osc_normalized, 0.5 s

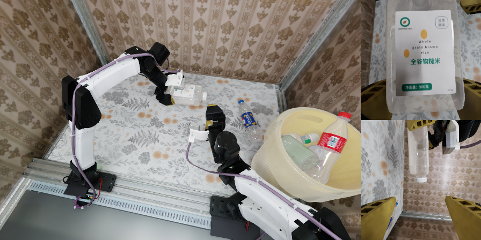R 291 -144 214, 95 31 -7, 4 8 100, 93. L 393 18 184, 9 -56 -82, -99 3 -13, 84. Camera -92 -100 751, 53 10 -84, 19 -98 0

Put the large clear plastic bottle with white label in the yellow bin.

[0.032, 0.092, -0.069, -0.066, -0.075, 0.082, -0.99, -0.059, -0.080, 0.047, -0.006, -0.013, -0.043, 0.09]
